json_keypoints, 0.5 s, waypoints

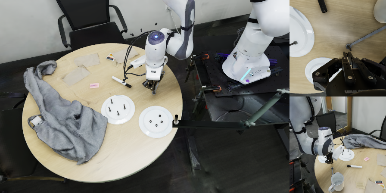R 407 -49 76, 2 3 -100, -87 -48 -3, 11. Camera 546 524 925, -9 -53 -85, -99 16 0
{"arm": {"points": [405.0, -52.7, 195.5, 420.8, -41.7, 76.0, 393.3, -56.9, 75.1]}}

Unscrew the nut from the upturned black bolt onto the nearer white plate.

{"arm": {"points": [428.0, 65.7, 205.0, 437.2, 65.1, 84.9, 417.2, 66.1, 85.1]}}
